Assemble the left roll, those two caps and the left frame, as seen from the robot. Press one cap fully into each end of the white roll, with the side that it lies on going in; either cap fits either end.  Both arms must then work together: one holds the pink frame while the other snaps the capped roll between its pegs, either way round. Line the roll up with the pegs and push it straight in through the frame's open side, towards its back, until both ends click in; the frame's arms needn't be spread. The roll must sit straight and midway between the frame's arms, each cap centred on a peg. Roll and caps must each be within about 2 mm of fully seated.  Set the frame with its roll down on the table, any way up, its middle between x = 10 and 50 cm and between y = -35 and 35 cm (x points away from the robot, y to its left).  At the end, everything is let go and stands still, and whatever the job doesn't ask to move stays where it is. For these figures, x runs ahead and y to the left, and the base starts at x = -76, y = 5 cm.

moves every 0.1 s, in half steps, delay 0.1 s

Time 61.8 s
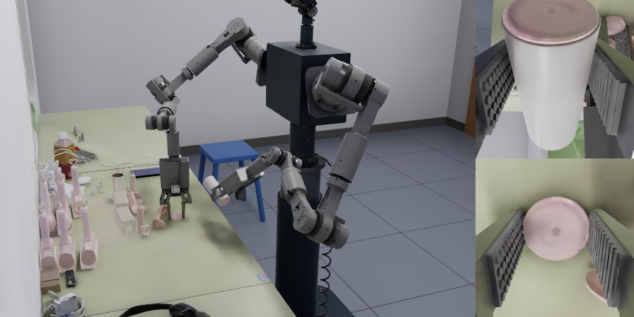C520 R449708683500600501401500485037e438624755 L485684672451564559422499437041e545649554 E500537

R500474500 L500502500505500504490
R499472497 L500500500505500504490
R499476497498500499490 L501502498504500501490
R500476500495500496490 L500500500505500504490e532508498
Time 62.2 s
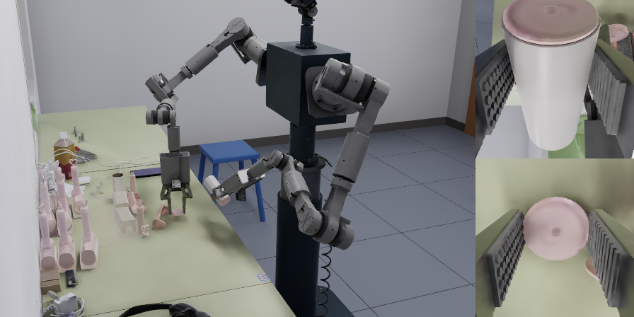C520 R450703683500600500401500485037e436622755 L485684672450561561422500437041e548650553 E500537

R500474500494502494490 L500500500505500504490e539510498
R498474499492502493490 L503502499506500502490
R498474499492500493490 L500500500507500504490
R497478501495502496490 L502500501505500504490
